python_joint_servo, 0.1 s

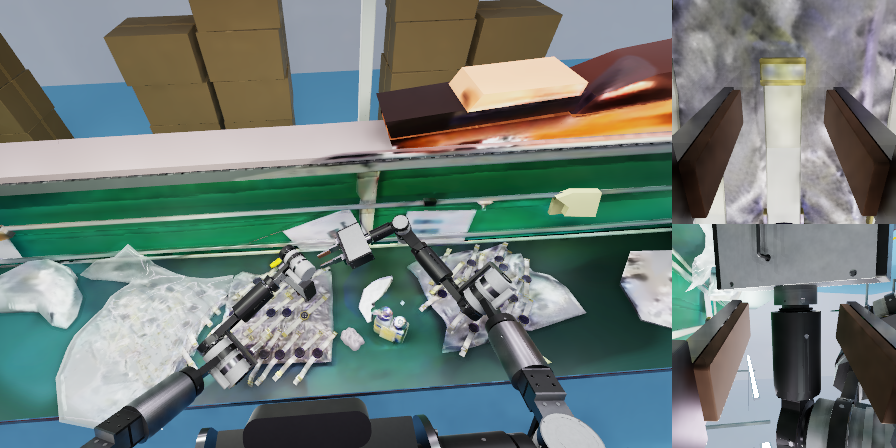R joints -20 85 38 -37 118 80 97, 620 -24 234, -19 92 -34, -98 -21 0, 36. L joints -141 -114 134 -56 -21 101 -4, 604 64 39, 6 -7 -100, -74 -67 0, 34. Camera -58 -39 1146, 68 -3 -73, -7 -100 -2
right.servo_j([-0.353, 1.491, 0.669, -0.645, 2.059, 1.396, 1.697])
right.gripper.move(0.036)
left.servo_j([-2.456, -1.993, 2.335, -0.975, -0.368, 1.771, -0.074])
left.gripper.move(0.034)

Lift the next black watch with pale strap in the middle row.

left.servo_j([-2.452, -1.992, 2.337, -0.971, -0.366, 1.764, -0.070])
